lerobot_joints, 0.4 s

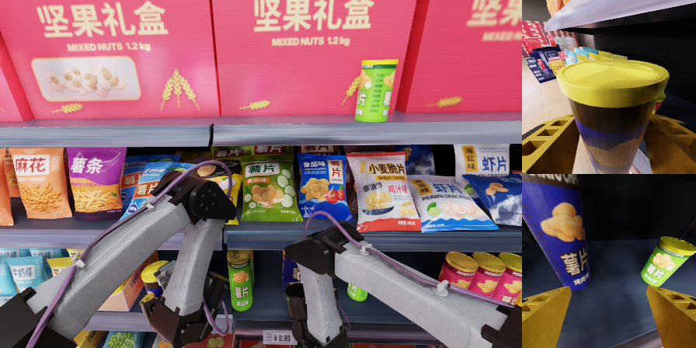R joints 36 188 79 85 50 11, 420 -130 -243, 93 -27 -25, -25 -96 11, 92. L joints -31 164 42 73 -76 -48, 314 279 -138, 63 75 -18, 76 -64 -1, 68. Camera -132 -6 385, 91 5 -40, 4 -100 -2
{"right_j1.pos": 35.8, "right_j2.pos": 187.6, "right_j3.pos": 79.5, "right_j4.pos": 85.3, "right_j5.pos": 50.0, "right_j6.pos": 11.4, "right_grip.pos": 99, "left_j1.pos": -30.9, "left_j2.pos": 163.9, "left_j3.pos": 42.1, "left_j4.pos": 73.0, "left_j5.pos": -76.4, "left_j6.pos": -47.8, "left_grip.pos": 73}

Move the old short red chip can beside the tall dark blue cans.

{"right_j1.pos": 25.9, "right_j2.pos": 181.5, "right_j3.pos": 67.9, "right_j4.pos": 86.3, "right_j5.pos": 34.9, "right_j6.pos": 14.4, "right_grip.pos": 100, "left_j1.pos": -30.9, "left_j2.pos": 163.9, "left_j3.pos": 42.1, "left_j4.pos": 73.0, "left_j5.pos": -76.4, "left_j6.pos": -47.8, "left_grip.pos": 61}
